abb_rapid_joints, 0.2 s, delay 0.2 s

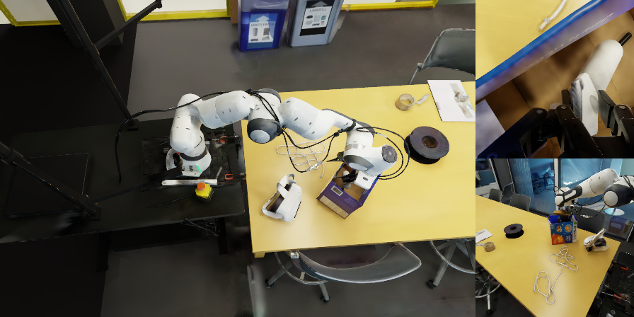R joints -11 54 -9 -67 12 113 54, 701 -194 137, -11 12 -99, 97 23 -8, 29. Camera 148 -702 1449, 4 45 -89, 100 -8 0
MoveAbsJ [-11.3,54.0,-8.9,-67.0,12.1,112.9,54.0], vmax, fine, tool0;
g_MoveTo 29.1;

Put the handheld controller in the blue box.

MoveAbsJ [-12.5,61.9,-8.3,-59.4,14.2,110.2,56.8], vmax, fine, tool0;
g_MoveTo 0.2;
